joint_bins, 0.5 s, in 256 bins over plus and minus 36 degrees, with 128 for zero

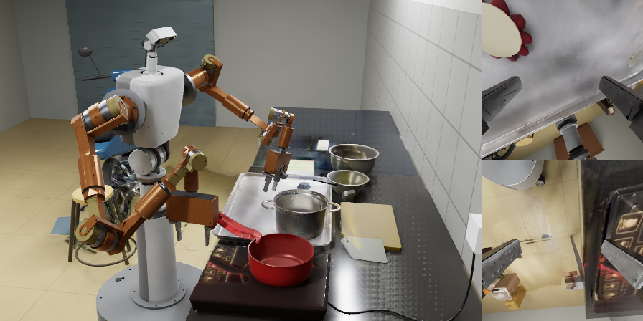R joints 126 -52 -87 -114 64 134 -49, 343 -464 96, 0 -2 -100, 100 2 0, 84. L joints 20 89 -41 -79 -71 95 -69, 441 43 78, -19 -28 -94, -9 -95 31, 84. Camera 940 -1679 848, -32 88 -34, 94 34 0

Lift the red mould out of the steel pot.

128 128 128 128 128 128 128 255 180 139 36 112 76 84 203 255
